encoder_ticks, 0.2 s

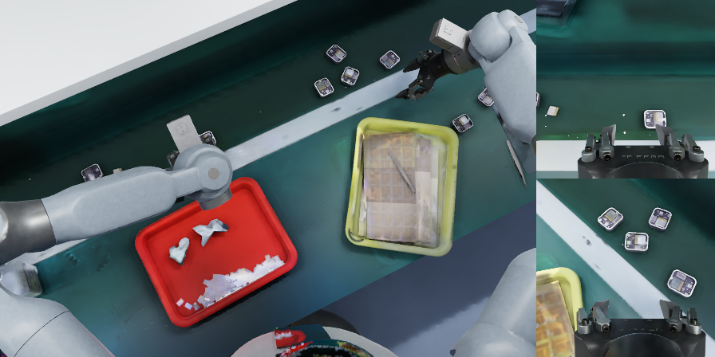R joints 27 48 -84 44 50 -13 -59, 646 -337 69, 17 36 -92, 90 -44 0, 70. L joints 143 49 -95 -111 -148 -11 -71, 519 171 122, 47 17 -87, 34 -94 0, 56. Camera 123 40 1197, 28 -3 -96, -11 -99 0
2351,2600,1093,2554,2618,1906,1377,70,3671,2608,972,788,360,1921,1239,56

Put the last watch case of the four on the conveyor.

2348,2556,1089,2564,2613,1946,1361,70,3671,2608,972,788,360,1921,1239,56
